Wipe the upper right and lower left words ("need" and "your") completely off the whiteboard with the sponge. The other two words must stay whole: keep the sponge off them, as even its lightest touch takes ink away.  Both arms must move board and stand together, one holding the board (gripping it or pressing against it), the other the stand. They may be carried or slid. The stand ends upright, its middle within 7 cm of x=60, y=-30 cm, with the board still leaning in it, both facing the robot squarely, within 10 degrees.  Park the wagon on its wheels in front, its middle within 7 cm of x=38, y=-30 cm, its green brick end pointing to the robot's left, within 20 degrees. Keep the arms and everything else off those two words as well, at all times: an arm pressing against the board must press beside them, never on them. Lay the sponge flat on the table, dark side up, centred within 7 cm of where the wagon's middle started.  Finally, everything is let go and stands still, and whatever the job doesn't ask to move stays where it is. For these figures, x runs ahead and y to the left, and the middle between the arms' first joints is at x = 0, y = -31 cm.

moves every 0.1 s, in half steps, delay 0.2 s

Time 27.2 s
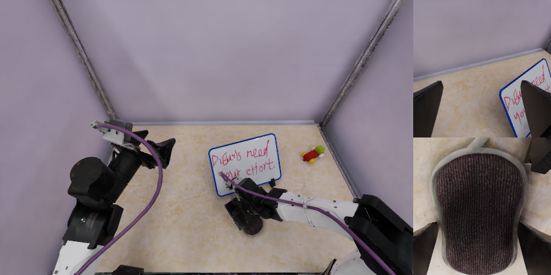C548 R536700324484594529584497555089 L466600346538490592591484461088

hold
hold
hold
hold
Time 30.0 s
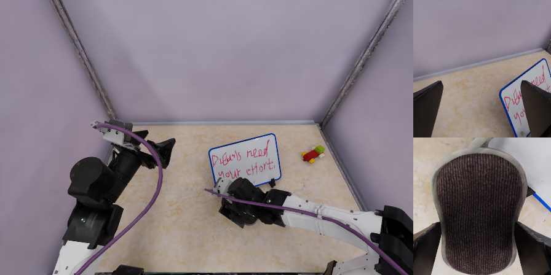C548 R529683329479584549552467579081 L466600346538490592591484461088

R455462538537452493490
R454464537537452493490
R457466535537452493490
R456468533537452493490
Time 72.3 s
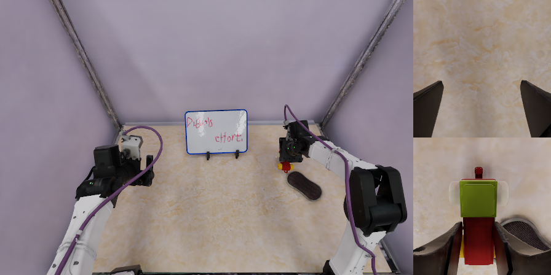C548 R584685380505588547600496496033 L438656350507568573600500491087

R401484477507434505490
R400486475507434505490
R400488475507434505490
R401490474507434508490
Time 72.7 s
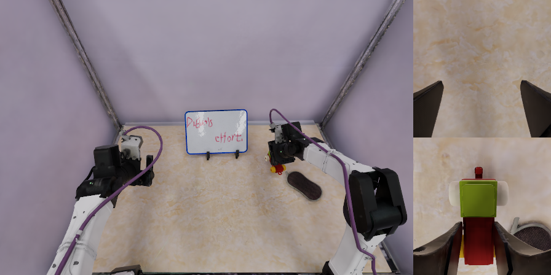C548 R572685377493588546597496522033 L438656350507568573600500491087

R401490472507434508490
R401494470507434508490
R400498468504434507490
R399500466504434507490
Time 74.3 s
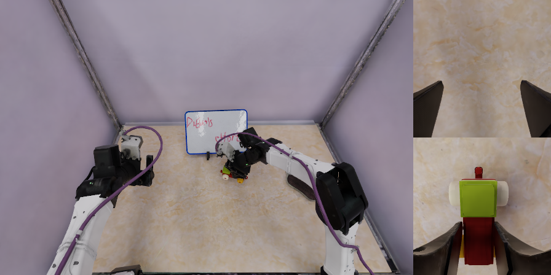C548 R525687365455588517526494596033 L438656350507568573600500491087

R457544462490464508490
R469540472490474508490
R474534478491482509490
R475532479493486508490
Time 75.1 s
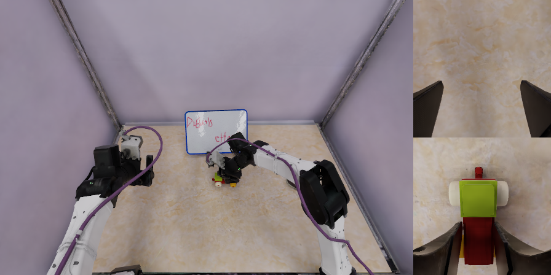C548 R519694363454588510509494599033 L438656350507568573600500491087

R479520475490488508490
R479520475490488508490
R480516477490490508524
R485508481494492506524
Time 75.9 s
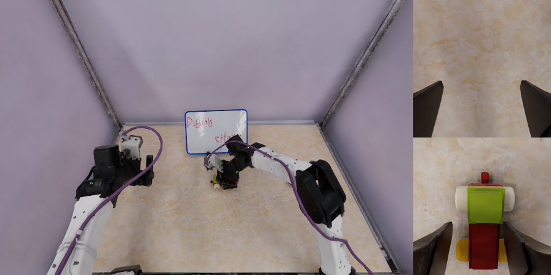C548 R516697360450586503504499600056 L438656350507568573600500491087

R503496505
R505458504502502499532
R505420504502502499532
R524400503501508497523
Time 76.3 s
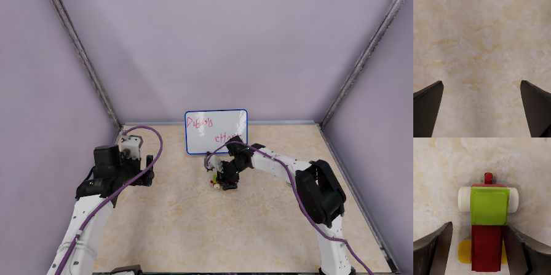C548 R516697360450586503504499600065 L438656350507568573600500491087

R540386506505512497500
R572408499506520494500
R594426501507526492500
R608448505506532490500
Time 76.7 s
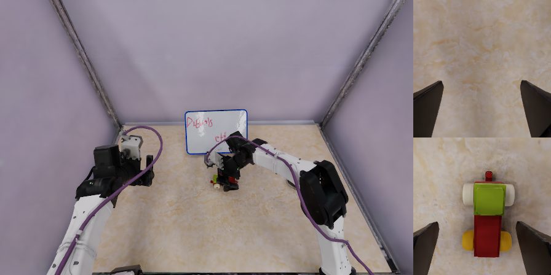C548 R518688359450587503504500600087 L438656350507568573600500491087

R612470505507534487500
R609484504507534487500
R608486505509534488500
R580476513511528492500
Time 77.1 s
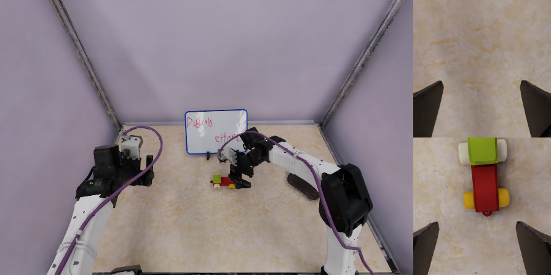C548 R533685358455589509518500598087 L438656350507568573600500491087

R578472517514528492500
R583472518516528491500
R598480512515532490500
R582478512513528491500
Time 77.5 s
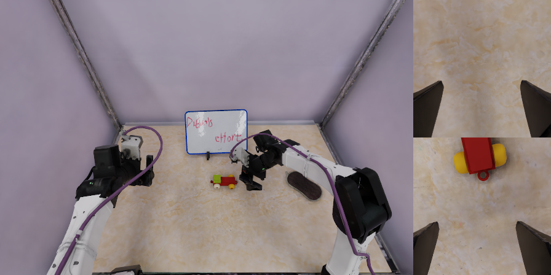C548 R544686357459590514528498596087 L438656350507568573600500491087

R583476518513528491500
R587478516515530490500
R599482510512532489500
R583480507510528490500
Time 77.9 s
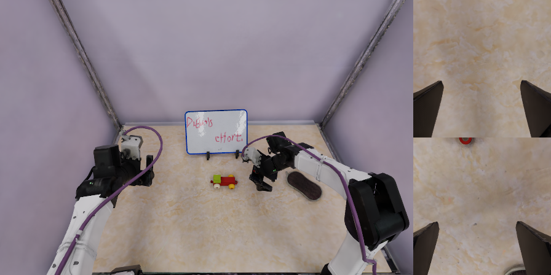C548 R556686357464591521538494592087 L438656350507568573600500491087

R586476515512528489500
R587480514514528488500
R600486507511532487500
R585484506511526487500
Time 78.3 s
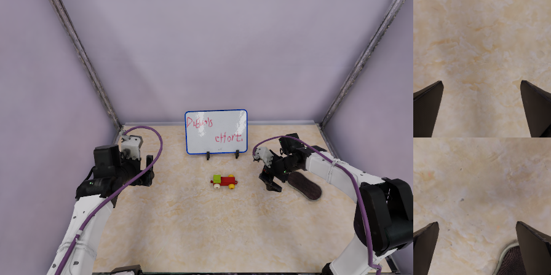C548 R567687357469592526548492587087 L438656350507568573600500491087

R588480511512528489500
R589482508514528488500
R601484506513530486500
R587484505511526487500
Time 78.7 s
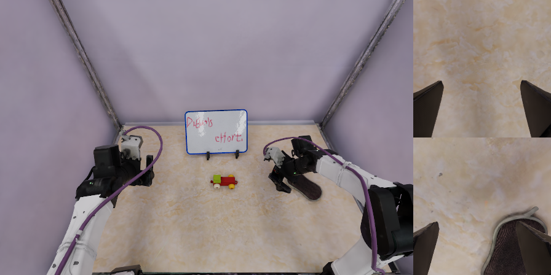C548 R579688357475592530558489581087 L438656350507568573600500491087

R581480510511524487500
R571482509511520487500
R569482505509520488500
R568482504509520488500
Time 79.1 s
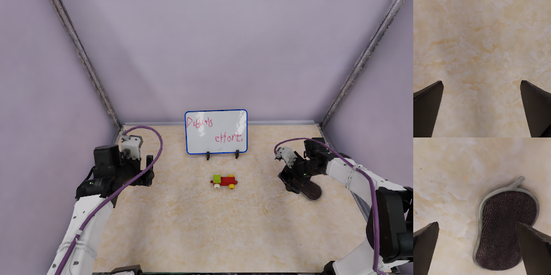C548 R590688357482592534566486574087 L438656350507568573600500491087

R560480506509516488500
R546478505509512488500
R539480504509510488500
R538480502509510488500
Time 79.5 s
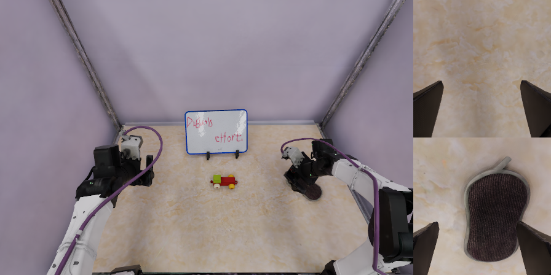C548 R597689356486592536571484568087 L438656350507568573600500491087

R540480503509510491500
R543478504509512491500
R541478505509512491500
R536478503508510489500
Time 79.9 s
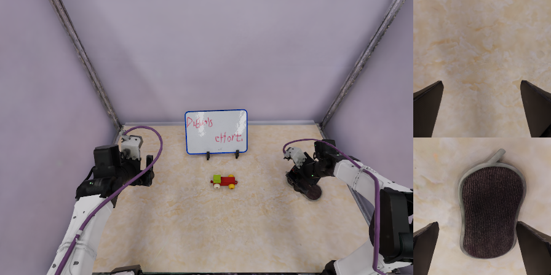C548 R599689356488592537573483567087 L438656350507568573600500491087

R529478503508508489500
R524480503508506489500
R522478502507506492500
R523478504507506492500
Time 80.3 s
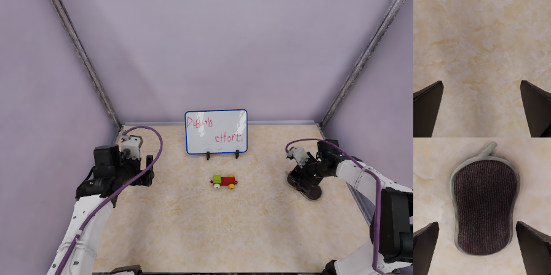C548 R601689356489592537574482565087 L438656350507568573600500491087

R523478504507506492500
R522478502507506492500
R518480504507504492500
R513486502504504495500
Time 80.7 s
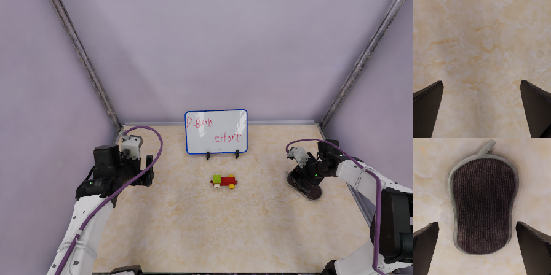C548 R602688356491592538574480564087 L438656350507568573600500491087

R505496502
R502504499
R500504500
R499504498
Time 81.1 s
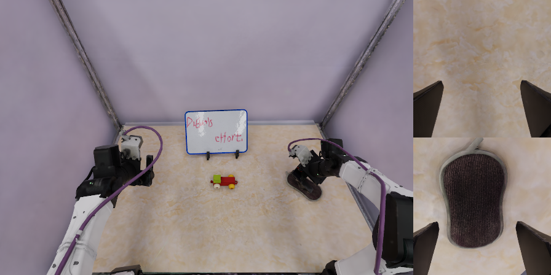C548 R604686357494591541575477562087 L438656350507568573600500491087

R497504499
R497504499
R497504499
R497504499
R497504499
hold
R497504499
R501520497
R503536496
R500550496
R501554497
R500536504
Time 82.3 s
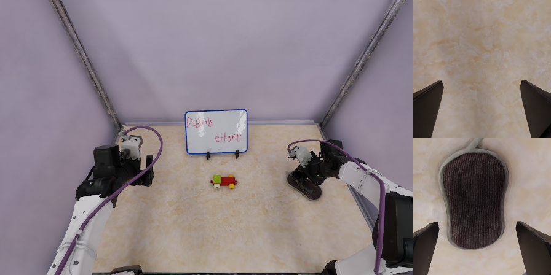C548 R604690356494591540575477563087 L438656350507568573600500491087

R501528511
R503522514502500504500
R504522511
R505522509495500507500
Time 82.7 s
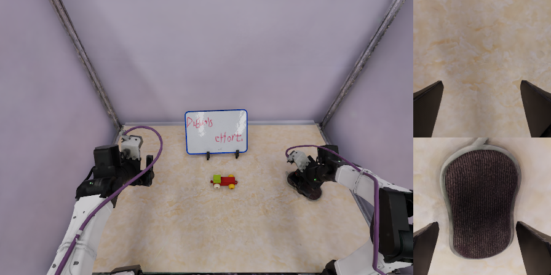C548 R604694356494591540575478562087 L438656350507568573600500491087

R506516511491498512500
R505512513491498516500
R504502516493498513500
R499502510488496520500
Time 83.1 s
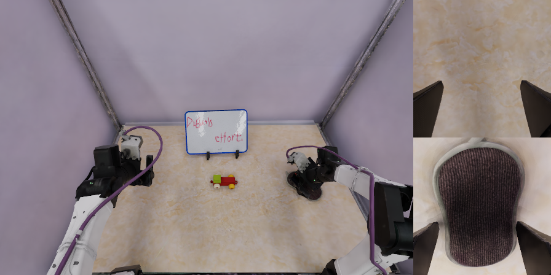C548 R606699356492593536577483562087 L438656350507568573600500491087

R494506506481494524500
R493506504483494523500
R492504498488496516500
R487500489492494511500
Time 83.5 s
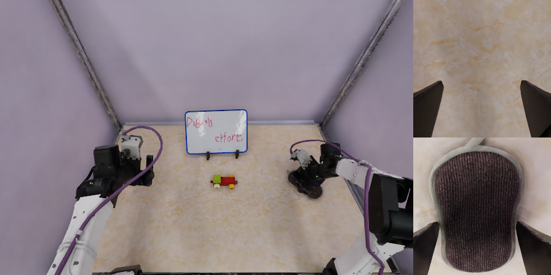C548 R608700359484594531578492562087 L438656350507568573600500491087

R488498491495494507500
R488496495497494506500
R489496497498494505500
R491496500
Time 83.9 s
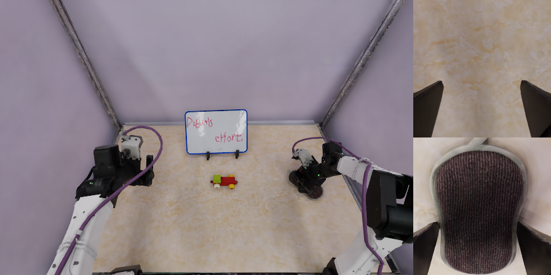C548 R607700358482594529578496562087 L438656350507568573600500491087

R496496502
R497498504
hold
hold
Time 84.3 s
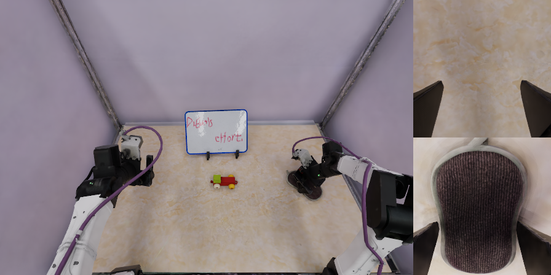C548 R606699358479594528577498564087 L438656350507568573600500491087

hold
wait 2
R503500501499502498473
R503500501499502498473
R503500501499502498479
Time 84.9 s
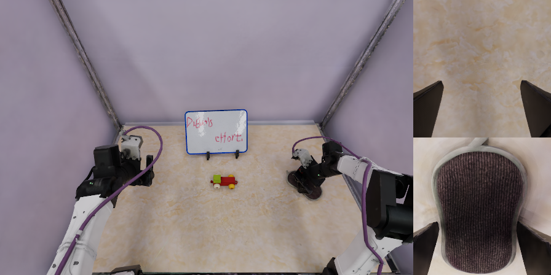C548 R606700358479594528577498564081 L438656350507568573600500491087

R502500499499502498480
R502500499499502498480
R502468499
R502438499
R502426499
R503424496
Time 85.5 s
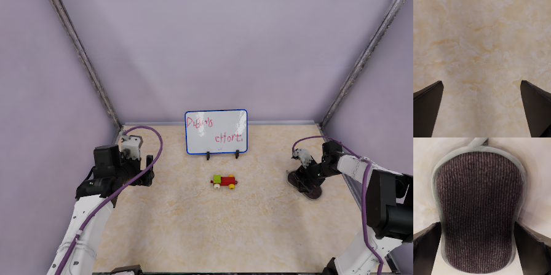C548 R606698358479594527577499564081 L438656350507568573600500491087

R500444488
R500460487
R499474489
R501476493
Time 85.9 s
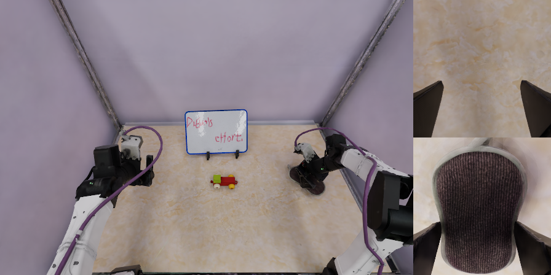C548 R607691359479594526577499564080 L438656350507568573600500491087

R501476497
R502478499
R500484500
R500494500
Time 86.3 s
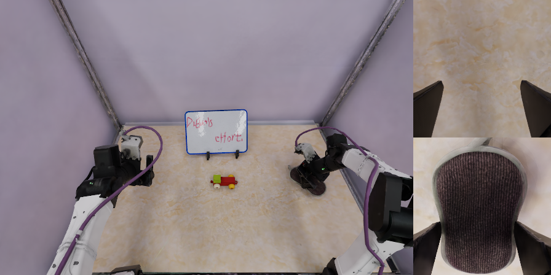C548 R607689358479594527577499564080 L438656350507568573600500491087

hold
R499506498
R497506499
R497506499
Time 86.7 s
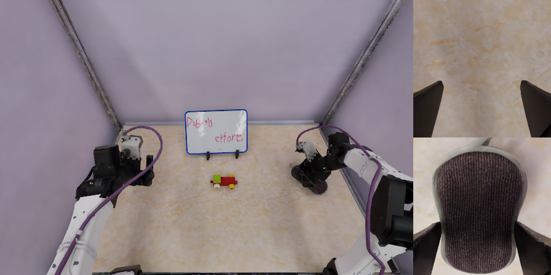C548 R607688358480594528578497563080 L438656350507568573600500491087

R497506499
R497506499
R499506498
R499506498
R499506498
R514506526498510501490
R531508552498520501490
R539508567500526500490
R548508576500532500490
R553508576500536500490
R556504574502536499490
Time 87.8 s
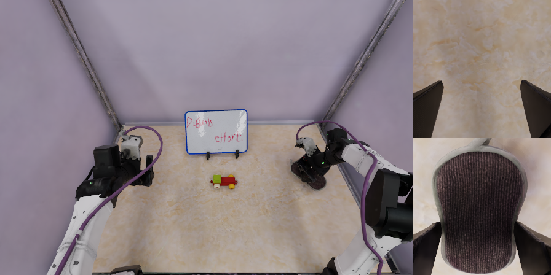C548 R609689366482594529582498557081 L438656350507568573600500491087

R559506575500538500490
R558508573498538501490
R554506569498536501490
R555512568497538499490
